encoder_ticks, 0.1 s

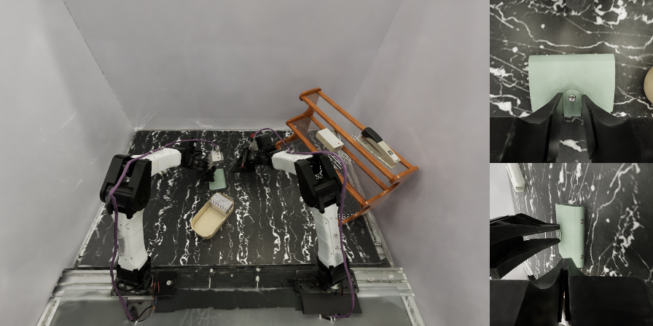R joints 23 128 87 -2 -38 44, 439 15 70, 28 79 -54, 9 -59 -81, 0. L joints -14 121 81 -28 39 56, 419 111 37, 15 -69 -71, -98 -20 -1, 21. Camera -110 -20 812, 62 -2 -79, -1 -100 1
2308,3504,3038,2020,1613,2543,0,1886,3419,2972,1732,2496,2690,21

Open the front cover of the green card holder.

2360,3545,3069,2070,1652,2581,0,1886,3425,2983,1712,2496,2693,8
